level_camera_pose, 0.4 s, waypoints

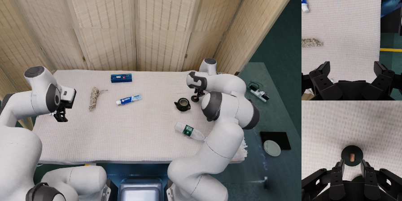R 361 1075 760, 0 100 -1, 22 -1 -97, 33. L -413 831 458, 0 100 3, -3 3 -100, 85. Camera 1156, 2 84 54, 100 -2 0
R590769440500600499522499403033 L397708364500600503497503400085

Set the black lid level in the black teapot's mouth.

R590779440500600500522500403033
